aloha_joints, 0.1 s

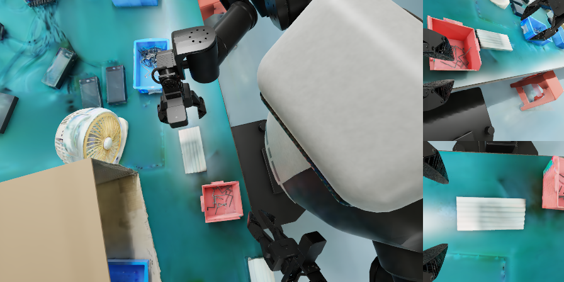R joints 9 -44 20 -135 43 46 89, 269 -210 94, -1 26 -97, 100 -5 -2, 92. L joints 85 74 19 -139 -15 -5 -12, 122 132 121, 19 -73 -66, -92 11 -38, 30. Camera 237 34 872, -5 -20 -98, -97 23 0
[1.487, 1.289, 0.333, -2.419, -0.268, -0.083, -0.214, 0.32, 0.162, -0.770, 0.348, -2.353, 0.753, 0.797, 1.560, 1.00]

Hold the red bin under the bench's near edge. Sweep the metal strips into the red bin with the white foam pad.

done
